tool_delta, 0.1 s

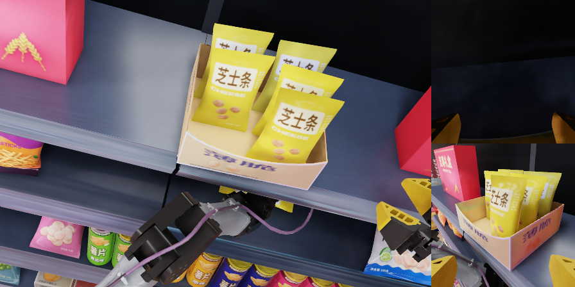R 424 556 403, -67 1 74, 74 1 67, 69. L 349 913 711, 25 27 93, 97 -1 -26, 68. Camera 984, 18 76 62, 97 -24 0

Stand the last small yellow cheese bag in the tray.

R500500500500500500501 L455504516498474503501
